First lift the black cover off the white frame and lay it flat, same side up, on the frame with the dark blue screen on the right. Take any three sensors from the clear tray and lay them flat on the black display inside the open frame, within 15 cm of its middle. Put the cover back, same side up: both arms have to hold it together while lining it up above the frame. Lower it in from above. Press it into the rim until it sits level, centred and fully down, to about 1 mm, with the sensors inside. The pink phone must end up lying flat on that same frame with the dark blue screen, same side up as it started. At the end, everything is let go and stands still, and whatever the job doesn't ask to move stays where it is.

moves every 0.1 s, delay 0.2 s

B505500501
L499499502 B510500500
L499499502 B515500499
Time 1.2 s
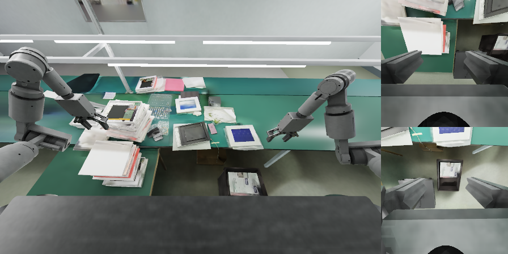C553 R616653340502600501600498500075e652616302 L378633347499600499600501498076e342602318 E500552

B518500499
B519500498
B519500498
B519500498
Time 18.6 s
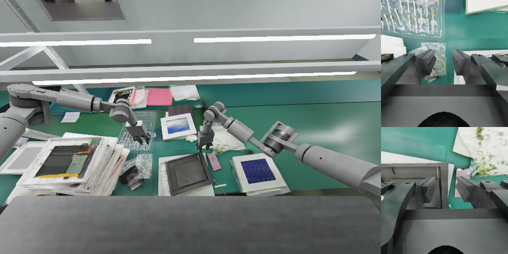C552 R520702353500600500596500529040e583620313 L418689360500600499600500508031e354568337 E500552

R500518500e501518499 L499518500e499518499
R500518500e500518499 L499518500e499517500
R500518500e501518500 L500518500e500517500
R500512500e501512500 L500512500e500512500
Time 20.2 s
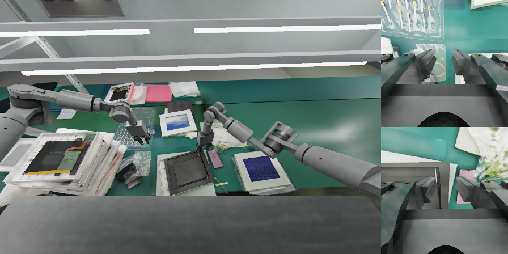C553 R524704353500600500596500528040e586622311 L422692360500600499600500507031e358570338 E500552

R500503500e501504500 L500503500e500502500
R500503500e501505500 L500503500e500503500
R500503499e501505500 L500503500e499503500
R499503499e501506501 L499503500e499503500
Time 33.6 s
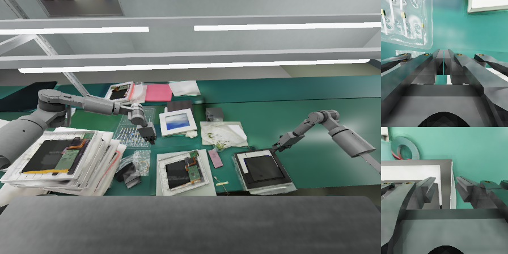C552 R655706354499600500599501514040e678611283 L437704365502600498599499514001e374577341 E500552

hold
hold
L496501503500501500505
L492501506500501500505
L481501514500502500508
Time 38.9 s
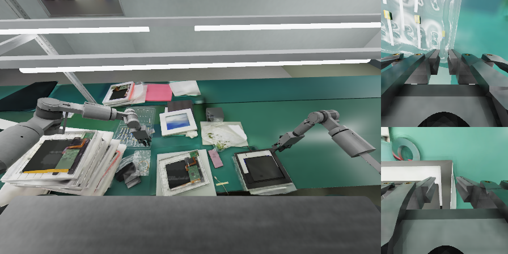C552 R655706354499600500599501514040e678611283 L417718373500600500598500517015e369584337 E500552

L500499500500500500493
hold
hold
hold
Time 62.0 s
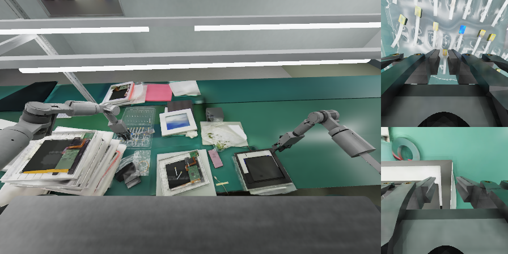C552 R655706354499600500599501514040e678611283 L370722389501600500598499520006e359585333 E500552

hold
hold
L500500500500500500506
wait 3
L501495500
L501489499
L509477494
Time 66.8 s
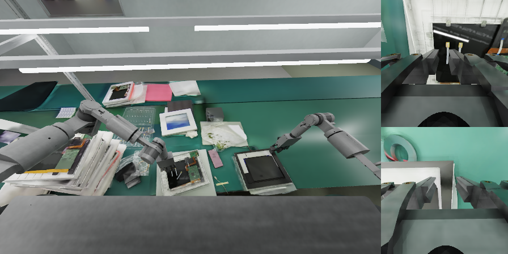C552 R655713355500600500599500514040e675614284 L463706317500600499595500530024e400587340 E500552

R500504500 L481487481500500500507
L488494488500501500506
L494498496e491507497
R500500500501500500460 L498499497e494508497
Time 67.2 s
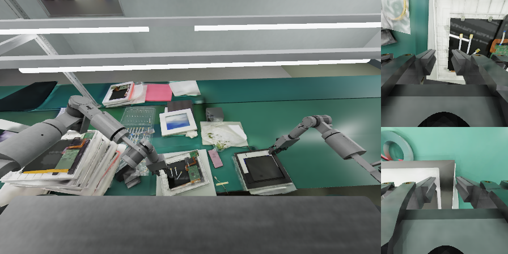C552 R655715355500600500599501514040e674615284 L458700311500600499596500529032e394585341 E500552

R500500500501500500460
R500501500500500500472
R500501500500500500476
R500500500500500500476
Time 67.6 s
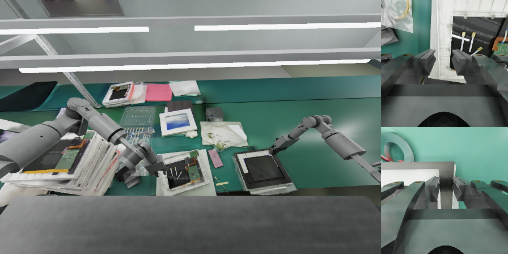C552 R655715356500600501599500514025e674615284 L457700311500600500595500530033e392586340 E500552

R500500500500500500476
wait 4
R497496500
R494492500
R482489499
R470488499500499500490
R454489500500497500490
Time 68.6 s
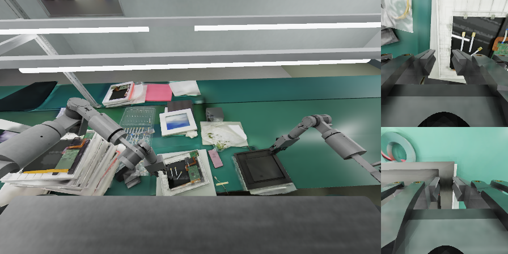C552 R652712355500600500599499514025e673616285 L457700311500600500596500530033e392586340 E500552

R444490500
R437493500501498501490
R432495500501497501490
R431496499500497500490
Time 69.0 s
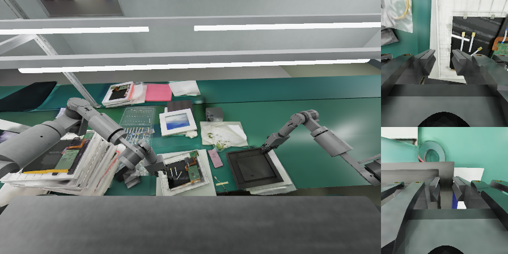C552 R630708355500600501599500516025e665620289 L457700311500600500596500530033e392586340 E500552

R431497499500497500490
R431498500500497500490
R430499500500497501490
R431499500501497501490
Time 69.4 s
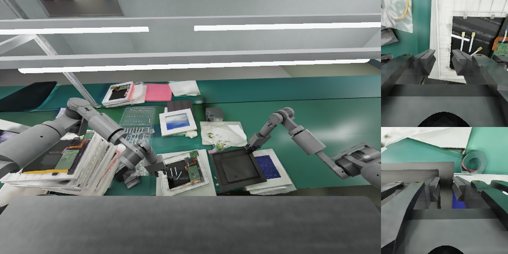C552 R597707354500600501598500521025e646627297 L457700311500600500596500530033e392586340 E500552

R430500499
R430500499500497500490
R430499500500497500490
R431500500501498500490
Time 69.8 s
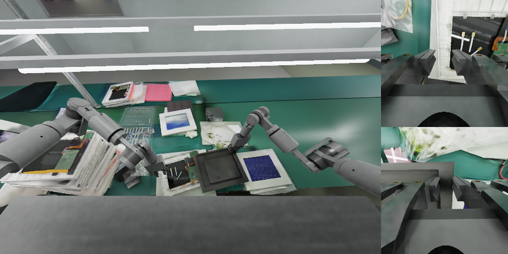C552 R571707354499600501597500524025e627630303 L457700311500600500596500530033e392586340 E500552

R429500499501497501490
R430501499500497501490
R432502499500497500490
R440503499
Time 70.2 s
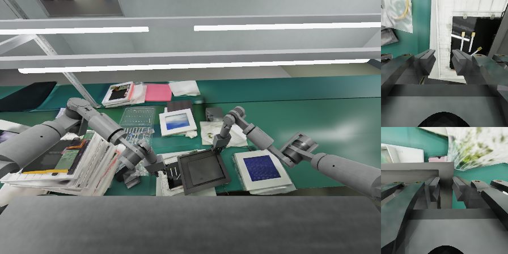C552 R539708353499600501596500527025e601628308 L457700311500600500596500530033e392586340 E500552

R447502500501498500490
R459503499
R469504498
R482504500
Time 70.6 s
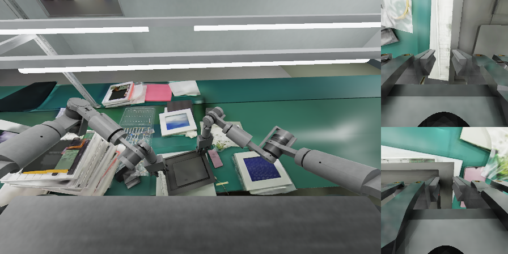C552 R518709352499600502596500529025e584623310 L457700311500600500595500530033e392586340 E500552

R491504500
R497503500
hold
hold
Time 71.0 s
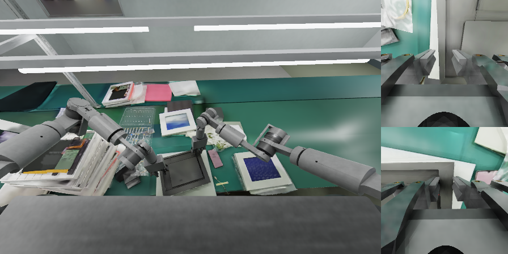C552 R515711352499600502596500529025e579621310 L457700311500600500596500530033e392587340 E500552

hold
L499504500
L499507499
L499516498
L499524497
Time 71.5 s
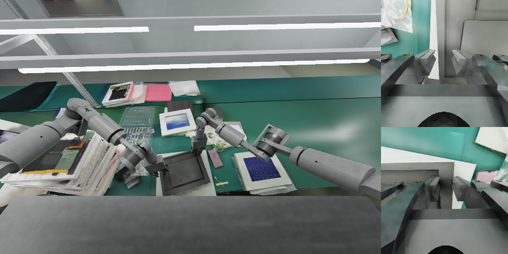C552 R515711352499600502596500529025e578621310 L457701310500600499596500529033e392588339 E500552

L499521497e497519491
L499515498e496516492
L500509499
L500505499
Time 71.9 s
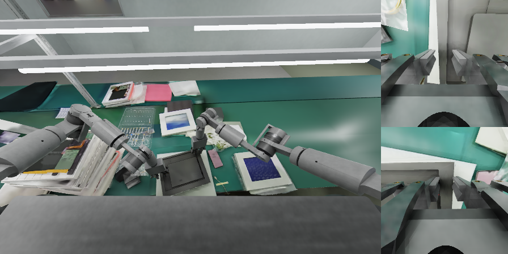C552 R515711352499600502596500529025e578621310 L455710310500600500595500530033e391593337 E500552

L500502499500499500478
L500501500500499500478
L500500500500500500485
L500500499500500500493
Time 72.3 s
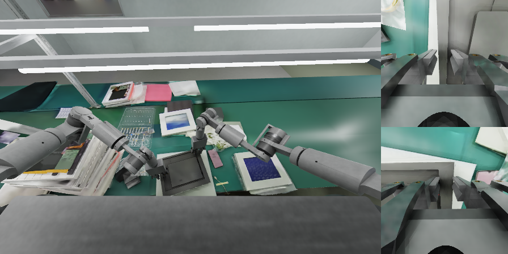C552 R515711352499600502596500529025e578621310 L456710310500600500595500530019e390594336 E500552

L500501500500500500493
L500501500500500500493
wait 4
R500501500 L499502501
R499503501 L499504501
R499505502 L499506502
R499506501501500501490 L498508502
R499506501 L498507501
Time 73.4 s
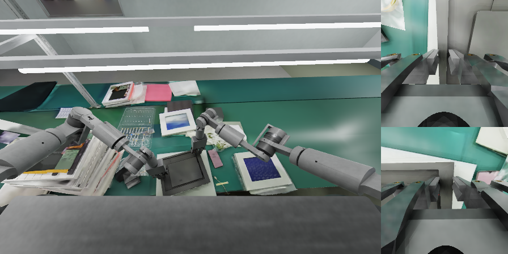C552 R515712353500600502596500529025e578621310 L456712311500600500595500530019e390595336 E500552

R499505501 L499505501501500501490
R499503500 L499503501
Le496505497
Le496505497
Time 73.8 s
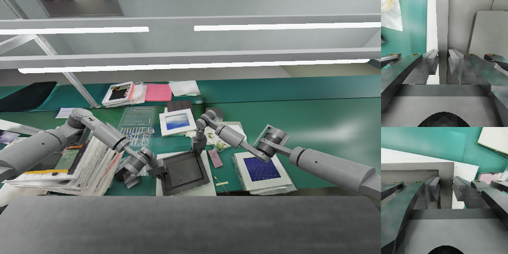C552 R514714353499600503595500530025e578621309 L455714311500600500595500530019e390596335 E500552

hold
hold
hold
R500500499
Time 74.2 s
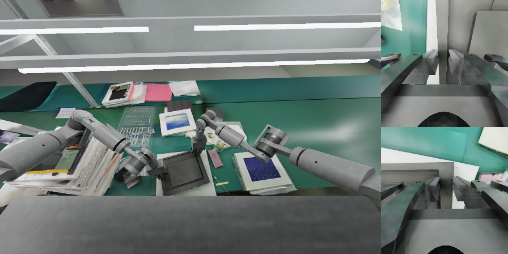C552 R515714353499600503596500530025e578621309 L455714311500600500595500530019e390597335 E500552

R500499499 L499501501500501500490
L498501501
R499499500500501500490 L499501501
hold
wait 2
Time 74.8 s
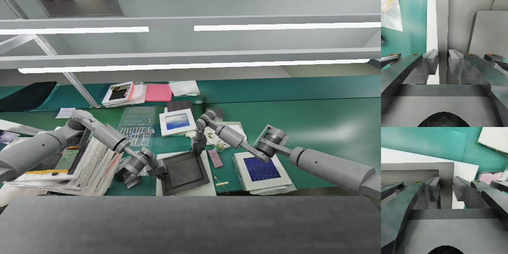C552 R515714353499600503596500529025e578621309 L455714311500600500596500529019e390597335 E500552

hold
L499500500500501500490
L499500500
R499500500 L499501501
L498501501
hold
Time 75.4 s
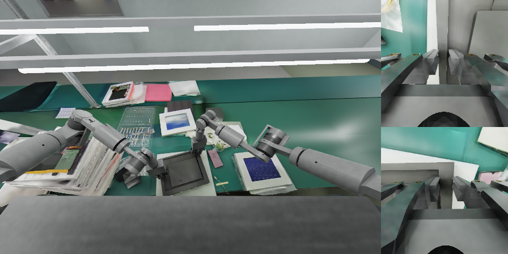C552 R515714353499600503596500528025e578621309 L455714311500600500596500529019e390597335 E500552

hold
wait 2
R499501500 L500502499
R499502501 L500503499
R499502501 L500503499
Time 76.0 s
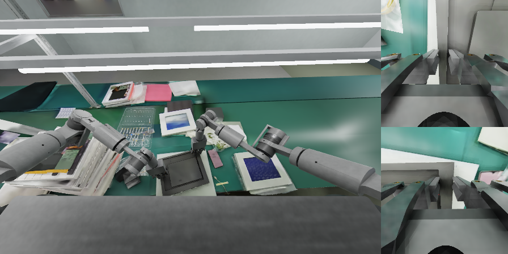C552 R515714353499600503596500528025e578621309 L455714311500600500596500529019e389597335 E500552

R499503501 L500503499
R499503500 L500503500
R500503500 L500503500
R500503500 L500503500e496506496
